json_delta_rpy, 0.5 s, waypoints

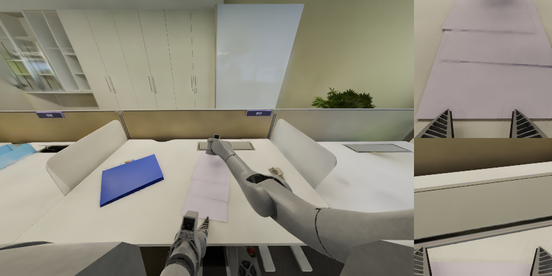R 632 -58 27, 75 -16 -64, -21 -98 0, 119. L 138 65 24, 76 -11 -65, -14 -99 0, 68. Base. Camera -123 26 582, 87 0 -50, 0 -100 0

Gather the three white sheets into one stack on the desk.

{"right": {"position": {"x": 9.8, "y": 6.8, "z": -11.6}, "rotation": {"roll": 0.2, "pitch": 0.6, "yaw": -0.7}, "grip": 1.00}, "left": {"position": {"x": -0.5, "y": 2.5, "z": -6.2}, "rotation": {"roll": 0.1, "pitch": 0.3, "yaw": -0.5}}, "base": {"forward": -0.9, "left": -0.3, "turn_left": 0.0}}
